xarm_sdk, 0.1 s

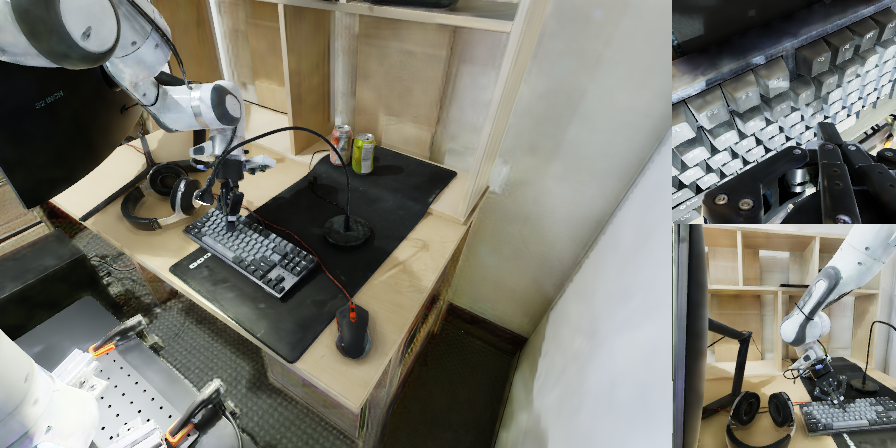R 480 125 58, -50 -40 -77, -15 -83 53, 0. Camera 94 -466 628, 62 44 -65, 58 -82 0
arm.set_servo_cartesian([480.1, 124.8, 57.8, 145.1, 21.0, -24.3])
arm.set_gripper_position(3)

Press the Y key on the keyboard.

arm.set_servo_cartesian([486.3, 119.8, 45.7, 144.5, 20.3, -23.5])
